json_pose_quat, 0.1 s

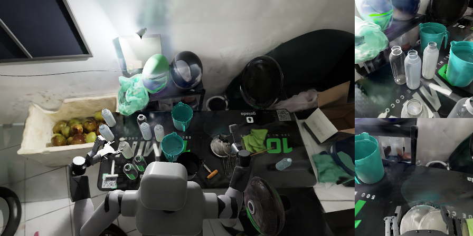R 468 -325 243, 79 20 -58, 26 -96 1, 70. L 359 366 230, 65 -50 -57, -61 -79 0, 69. Camera -93 -30 1448, 48 2 -87, 4 -100 0
{"right": {"position": [0.468, -0.325, 0.243], "rotation": [0.054, -0.881, -0.121, -0.454], "gripper": 0.070}, "left": {"position": [0.359, 0.366, 0.230], "rotation": [0.149, 0.838, -0.286, 0.440], "gripper": 0.069}}

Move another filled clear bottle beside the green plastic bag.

{"left": {"position": [0.369, 0.357, 0.221], "rotation": [0.150, 0.838, -0.285, 0.440], "gripper": 0.070}}
